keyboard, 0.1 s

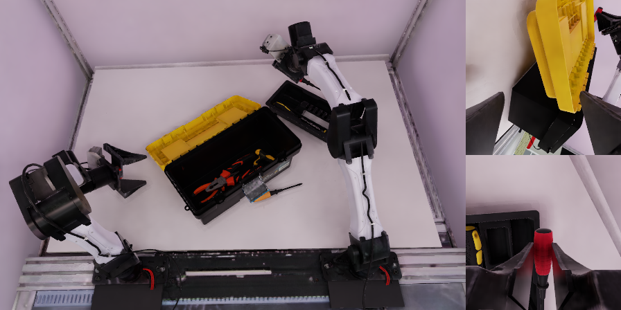R 162 844 803, -21 77 60, 56 -41 72, 22. L -310 882 474, 67 43 61, 17 -88 44, 88. Camera 956, -4 86 51, 100 4 0

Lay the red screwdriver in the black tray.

R> d1 f6 k1 x22
